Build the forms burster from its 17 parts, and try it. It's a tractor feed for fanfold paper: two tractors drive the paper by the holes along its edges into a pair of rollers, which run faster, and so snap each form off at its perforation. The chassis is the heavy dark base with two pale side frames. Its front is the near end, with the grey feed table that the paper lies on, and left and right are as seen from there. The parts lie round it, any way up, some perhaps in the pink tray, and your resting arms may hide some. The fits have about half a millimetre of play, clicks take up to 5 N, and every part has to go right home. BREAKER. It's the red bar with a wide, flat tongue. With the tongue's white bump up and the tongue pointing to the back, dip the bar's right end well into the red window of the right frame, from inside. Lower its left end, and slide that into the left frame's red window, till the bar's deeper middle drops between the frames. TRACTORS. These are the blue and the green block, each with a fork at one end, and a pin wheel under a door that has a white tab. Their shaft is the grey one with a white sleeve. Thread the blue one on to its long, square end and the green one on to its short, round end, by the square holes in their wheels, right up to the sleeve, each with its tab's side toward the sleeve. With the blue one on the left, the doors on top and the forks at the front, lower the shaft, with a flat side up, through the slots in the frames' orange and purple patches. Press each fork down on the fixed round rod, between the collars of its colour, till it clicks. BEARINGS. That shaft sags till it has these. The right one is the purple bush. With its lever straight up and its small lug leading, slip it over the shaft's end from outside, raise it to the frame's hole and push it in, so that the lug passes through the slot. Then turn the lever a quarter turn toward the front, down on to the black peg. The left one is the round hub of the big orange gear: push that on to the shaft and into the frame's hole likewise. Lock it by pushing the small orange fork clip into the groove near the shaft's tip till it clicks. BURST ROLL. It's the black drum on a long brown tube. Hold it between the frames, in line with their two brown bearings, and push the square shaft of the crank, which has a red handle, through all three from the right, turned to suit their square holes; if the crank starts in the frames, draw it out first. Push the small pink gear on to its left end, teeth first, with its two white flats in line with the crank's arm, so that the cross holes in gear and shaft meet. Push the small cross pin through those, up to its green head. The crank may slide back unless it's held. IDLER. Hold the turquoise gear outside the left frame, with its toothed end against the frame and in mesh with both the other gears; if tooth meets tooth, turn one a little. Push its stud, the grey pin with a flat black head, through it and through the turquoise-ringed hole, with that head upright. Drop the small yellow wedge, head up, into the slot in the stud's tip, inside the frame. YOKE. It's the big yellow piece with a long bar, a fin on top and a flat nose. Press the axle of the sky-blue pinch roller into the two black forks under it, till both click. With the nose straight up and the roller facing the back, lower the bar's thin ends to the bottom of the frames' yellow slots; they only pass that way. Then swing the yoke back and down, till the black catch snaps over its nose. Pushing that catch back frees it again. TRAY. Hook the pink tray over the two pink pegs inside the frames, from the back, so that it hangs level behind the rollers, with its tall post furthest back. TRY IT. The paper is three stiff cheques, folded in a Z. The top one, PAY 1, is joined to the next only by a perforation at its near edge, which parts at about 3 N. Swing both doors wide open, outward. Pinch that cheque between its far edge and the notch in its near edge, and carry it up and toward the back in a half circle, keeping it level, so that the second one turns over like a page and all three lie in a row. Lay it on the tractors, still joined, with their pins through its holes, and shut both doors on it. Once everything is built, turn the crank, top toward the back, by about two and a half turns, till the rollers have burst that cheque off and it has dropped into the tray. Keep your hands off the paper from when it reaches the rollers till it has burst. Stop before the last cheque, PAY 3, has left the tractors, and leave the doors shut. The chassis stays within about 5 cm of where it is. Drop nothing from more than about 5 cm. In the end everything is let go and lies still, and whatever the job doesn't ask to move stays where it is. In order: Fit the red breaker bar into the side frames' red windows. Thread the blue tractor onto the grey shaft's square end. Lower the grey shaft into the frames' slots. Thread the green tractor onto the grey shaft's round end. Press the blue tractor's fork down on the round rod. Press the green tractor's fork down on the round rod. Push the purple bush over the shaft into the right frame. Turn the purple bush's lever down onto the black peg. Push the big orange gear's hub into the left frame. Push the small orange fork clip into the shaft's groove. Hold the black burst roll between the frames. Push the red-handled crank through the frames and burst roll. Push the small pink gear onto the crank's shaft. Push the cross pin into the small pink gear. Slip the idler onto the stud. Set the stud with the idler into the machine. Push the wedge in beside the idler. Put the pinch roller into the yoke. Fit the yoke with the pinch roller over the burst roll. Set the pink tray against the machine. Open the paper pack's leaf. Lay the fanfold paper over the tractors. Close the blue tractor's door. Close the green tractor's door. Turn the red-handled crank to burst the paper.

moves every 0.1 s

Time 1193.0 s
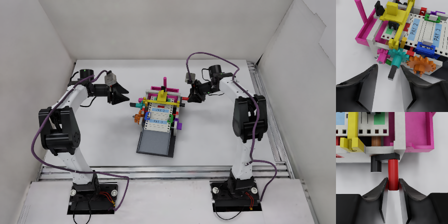C558 R524712403420558516516496599015 L456694395593531519518507402038

R500517506
R500515505
R500515505
R500515505
